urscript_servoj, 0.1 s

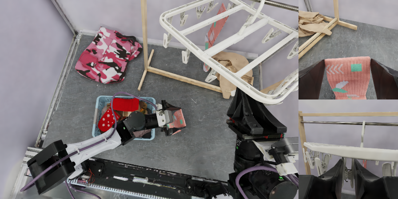R joints 22 54 58 28 8 -6, 311 -202 505, 83 20 52, 22 -97 1, 17. L joints -48 97 50 47 22 -1, 281 -107 211, 33 -94 1, -94 -33 3, 74. Camera 149 0 858, 28 5 -96, 17 -99 0
servoj([0.3824, 0.9380, 1.0056, 0.4846, 0.1473, -0.1008]) # right
rq_move(204) # right
servoj([-0.8345, 1.6940, 0.8749, 0.8282, 0.3916, -0.0206]) # left
rq_move(37) # left

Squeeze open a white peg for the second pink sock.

rq_move(244) # right
servoj([-0.8436, 1.7371, 0.8222, 0.8729, 0.3749, 0.0235]) # left
rq_move(67) # left
